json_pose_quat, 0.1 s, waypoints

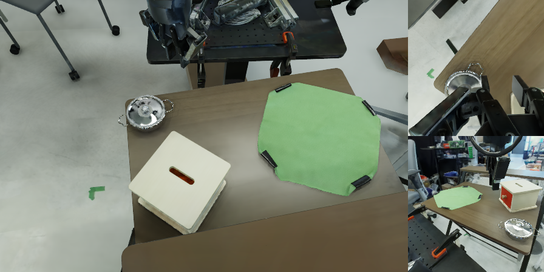R 501 -166 189, 0 4 -100, 63 77 3, 36. Camera 924 -115 642, -46 1 -89, 0 100 1
{"arm": {"position": [0.501, -0.166, 0.189], "rotation": [0.004, -0.335, -0.942, -0.019], "gripper": 0.036}}

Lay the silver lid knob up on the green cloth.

{"arm": {"position": [0.523, -0.210, 0.163], "rotation": [-0.002, -0.342, -0.940, -0.012]}}
